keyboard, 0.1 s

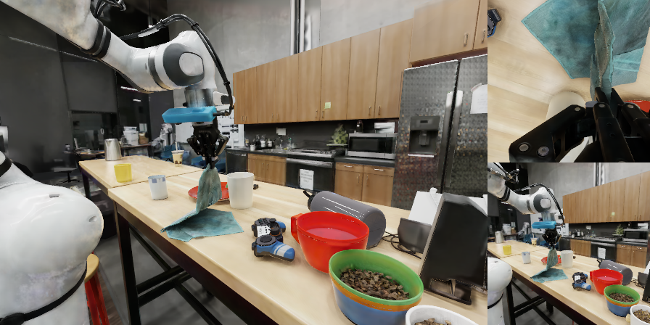R -104 103 634, 4 99 16, -93 -3 37, 9. Camera 282, -1 16 99, 100 4 0

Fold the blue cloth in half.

> d7 f8 s3 x9
